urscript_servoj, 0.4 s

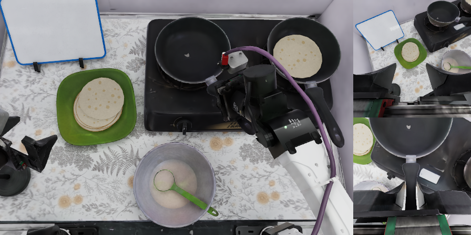R joints 20 88 78 -38 -5 -3, 369 -152 203, 60 31 -74, 45 -89 -1, 30. L joints 14 53 65 -44 34 19, 270 283 296, 82 -38 -43, -42 -91 0, 92. Camera 145 -3 852, 26 -3 -96, -1 -100 3
servoj([0.3573, 1.5305, 1.3689, -0.6641, -0.0869, -0.0563]) # right
rq_move(171) # right
servoj([0.2365, 0.9216, 1.1311, -0.7636, 0.6001, 0.3312]) # left
rq_move(0) # left

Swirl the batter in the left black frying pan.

servoj([0.3535, 1.4838, 1.3882, -0.6248, -0.0932, -0.0544]) # right
rq_move(255) # right
